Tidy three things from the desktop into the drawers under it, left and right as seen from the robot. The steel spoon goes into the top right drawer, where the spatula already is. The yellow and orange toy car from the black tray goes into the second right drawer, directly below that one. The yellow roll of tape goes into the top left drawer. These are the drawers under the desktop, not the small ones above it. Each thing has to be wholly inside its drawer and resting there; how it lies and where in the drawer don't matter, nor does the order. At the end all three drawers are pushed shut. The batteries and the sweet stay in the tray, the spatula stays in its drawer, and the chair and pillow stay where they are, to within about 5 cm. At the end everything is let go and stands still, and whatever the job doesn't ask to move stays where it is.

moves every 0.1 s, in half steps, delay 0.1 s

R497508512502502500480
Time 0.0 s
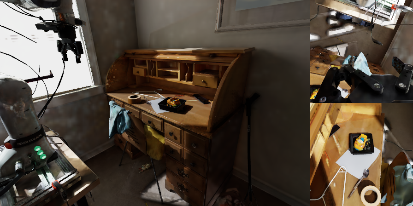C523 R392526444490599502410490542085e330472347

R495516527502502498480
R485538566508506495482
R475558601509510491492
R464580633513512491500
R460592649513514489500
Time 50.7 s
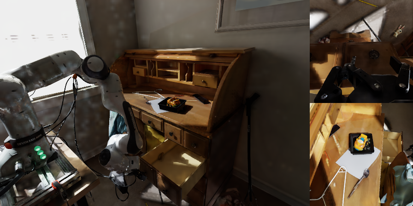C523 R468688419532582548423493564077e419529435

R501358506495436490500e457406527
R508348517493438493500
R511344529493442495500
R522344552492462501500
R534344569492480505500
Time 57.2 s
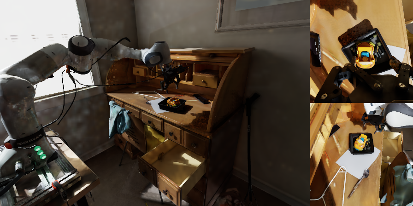C523 R527593507521597515412525461077e406519446

R543600527503496494500
R545604529504496496500
R541588530504496498500
R536572530506498499500
R527558529508500499500
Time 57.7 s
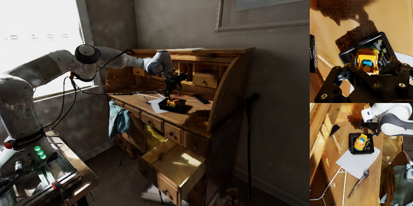C523 R533608508524596514414527458077e411529444

R519550528506502501500
R511538527506502501500
R505528524506502501500e531554468
R498524518504502504500
R496518517504502504500
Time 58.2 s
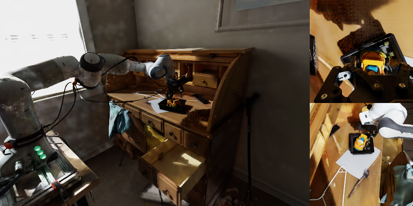C523 R535612510525596516414529458077e416537440

R495516513504502504500
R497518510502502504500
R497514510e516526482
R496504517
R495490525
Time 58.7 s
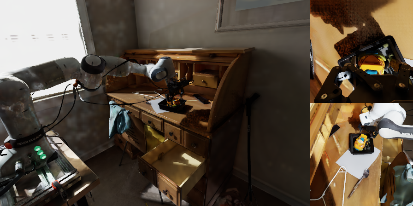C523 R536617508523596515413528460077e417540439

R493480527
R492478521
R497486510
R498494500
R499498494
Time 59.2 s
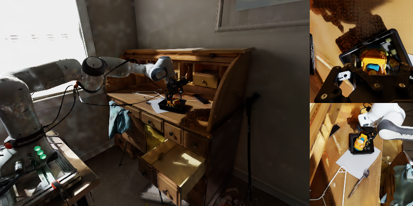C523 R535614512524596517414529459077e418541438

R499498494
R500498496
R498496498
R498496498
hold
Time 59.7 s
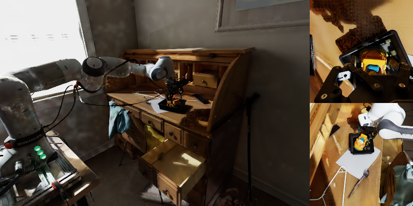C523 R535614512524596517414529459077e418541438

hold
R498502496
R496502498
R496502500
hold
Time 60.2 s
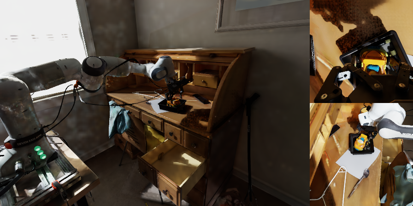C523 R535614511524596517413529459077e418541438

hold
hold
hold
hold
hold
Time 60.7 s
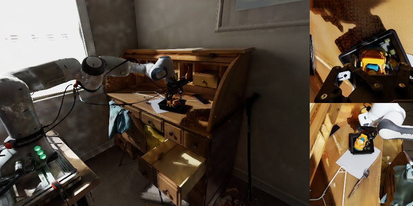C523 R535614512523596517413528459077e418540438

hold
hold
R502500500500500500460
R502500500500502500460
R502500500500502500460
R502500500500502500460
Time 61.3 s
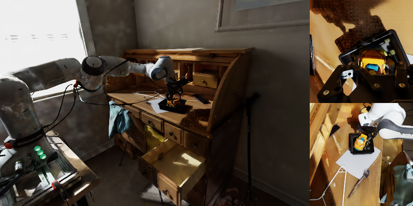C523 R535614512524596517413528459051e418540438

R502500500500500500460
R500506498500500500460
R502506500500500500460
R502506500500500500460
R502506500500500500460
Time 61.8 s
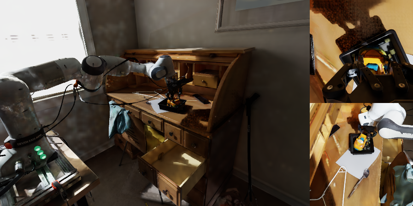C523 R535613512523596517413528459044e418540438

R502506500
R502506502
R502506502
R502506502e500504500
R502506502
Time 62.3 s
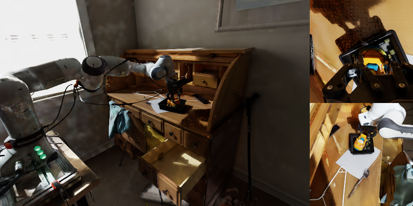C523 R535613511523596516413528458044e418540438

R500506502
R500504500e495498507
R500504500
R500504502
R498504502
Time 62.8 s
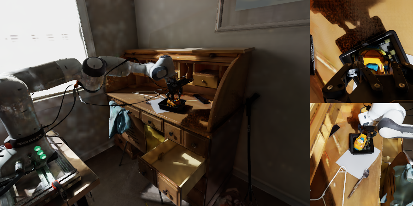C523 R535614511523596517413528459044e419541437

R498504502
R498504502
R498504500
R498504500
R498504500
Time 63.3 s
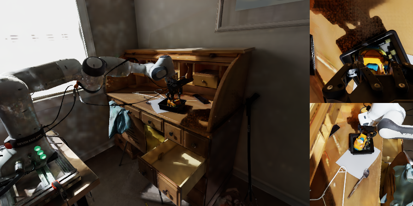C523 R535614512524596516413528459044e418541437

R498504500
R498504500
R494488497
R489472495
R483440490
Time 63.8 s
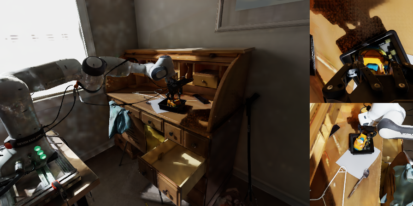C523 R535614511524596516413529459044e416538440

R474408483
R468386467
R463374454
R455396416507502505490
R447426385507502505490
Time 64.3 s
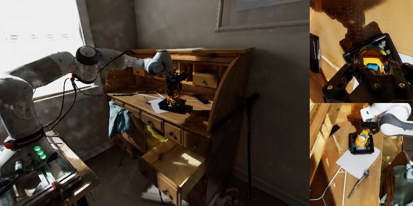C523 R534601506526595514414530459044e409525445

R437456350507502507490
R427474327507502507490
R418480320507502507490
R412480320509500507490
R411478327511500507490
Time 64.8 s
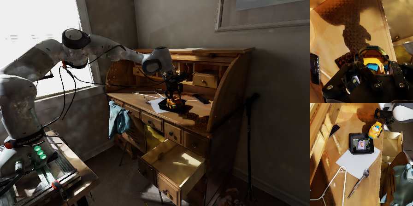C523 R530599472527596511412529462044e399506446

R412478335511498505490
R417496346513498505490
R422512360513498505490
R436550390512496503490
R453578417512496501490
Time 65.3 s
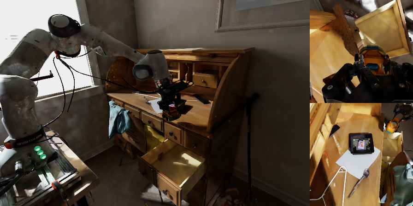C523 R519604437525596510410527466044e397495441

R474614461512496501490
R489640493510496499490
R508658519508496497490
R522670532506496497490
R535676540504496498490
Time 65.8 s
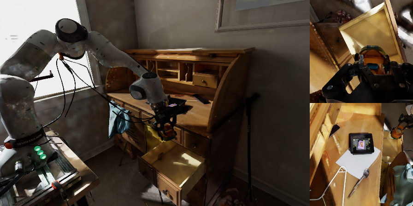C523 R512633428523596512409526468044e404503439

R543678544506496495490
R549676543505496493490
R551674543507496493490
R553668544507496493490
R553662546507494493490
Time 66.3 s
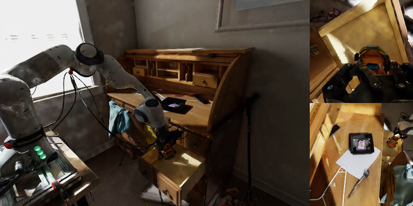C523 R512668429522597511409525468044e414528440

R554646548509494493490
R554634550509496493490
R552604551509498493490
R552578551511500493490
R548550549511500493490e521566451
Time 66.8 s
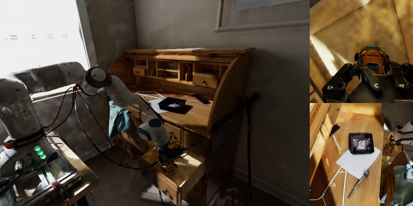C523 R514694429522597510409524465044e418551436

R545530547511500495490e521544453
R543512544511500495490
R543498540511502495490
R536492538510502495490
R530490539508500497490
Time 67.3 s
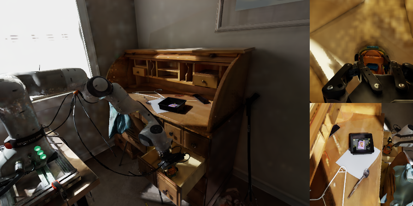C523 R516700431524596511410526466044e419559432

R528488537508500497490
R526488537508500497490
R526488535508500497490
R524488534508500497490
R523488530508500497490
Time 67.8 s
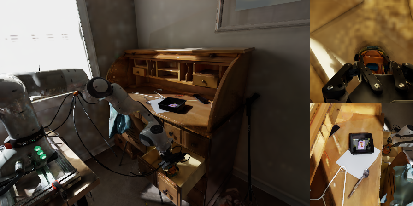C523 R518700434524596513410527466044e420560431

R516490518
R509492509
R502496502
R496498500
R494498501
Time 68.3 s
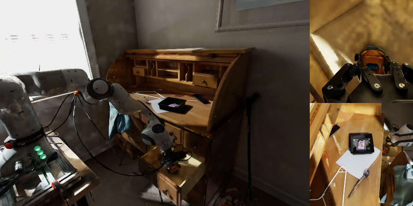C523 R520699435525596515410529467044e421560430

R494498501
R496496500
R496496498
R496496498
R496496498
R496496498
R496496498
R496496498498500500520
R496496498498500500520
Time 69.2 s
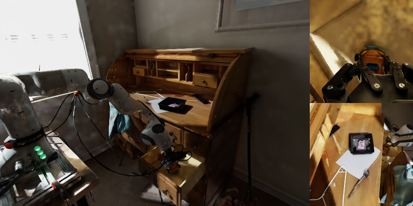C523 R520699435525596515410529467044e421560430

R496496498498500500520
R496496498500500502514
R496484496500500502505e510474497
R496472496e512460497
R494432497
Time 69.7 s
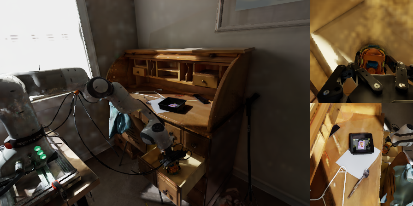C523 R519697435525596514410529467065e421555431

R493394495
R487358491
R477338488505504506500
R454354481509514513500
R432378471512522519500
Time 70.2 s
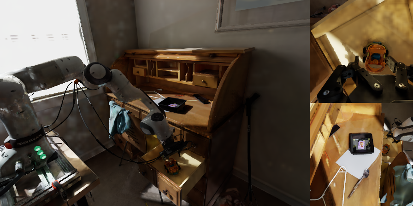C523 R521675434527595514410530469065e421537432

R406422454519536530500
R391456439524548538500
R382480432529560543500
R384492430533566545500
R390492432535570544500
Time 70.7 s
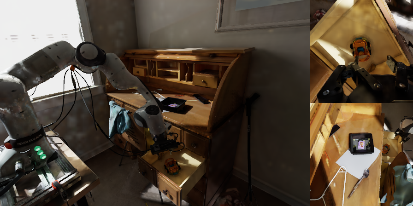C523 R501667425511597521401512497065e420518430

R398490433537572542500
R405488438539574542500
R409488442539574540500
R429506453536574538500
R446524464534572537500
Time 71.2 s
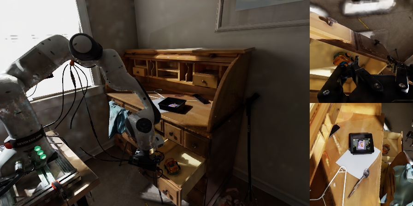C523 R478669411496592538409481537065e424513420

R478556484532566535500
R506584497528560531500
R531602507523550528500
R548612513517542522500
R562594519512532515500
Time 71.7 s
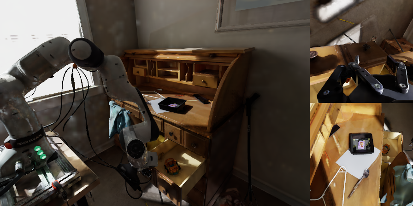C523 R472680412494584555432456559065e430519411

R571572524507522509500
R573548526505516506500
R573530526504512502500
R573524526504510500500
R572522528502510498500
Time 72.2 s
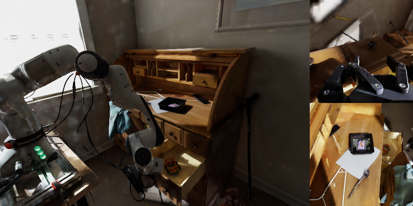C523 R478684418495582557436454562065e432527410

R585524543503510492500
R599528560502512486500
R619528578502514482500
R631528590502514478500
R637526594503514475500
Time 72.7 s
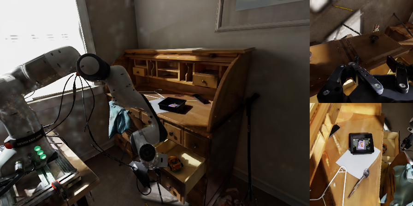C523 R489684428502581558435457563065e432530412

R637526594503514475500
R637524592505514475500
R635524590505514475500
R635524590505514475500
R637524590505514475500
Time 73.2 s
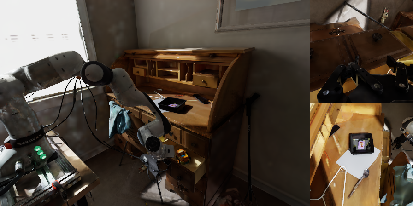C523 R508685446517579559432466565065e430539417

R635524590505514475500
R634522588505514475500
R617522574506512481500
R601522559505510487500
R583522543505510491500
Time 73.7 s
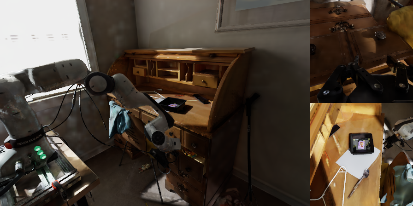C523 R522685459526576559432471567065e429549419

R570522533503508494500
R557522522502504496500
R546522517
R536522512
R527522509
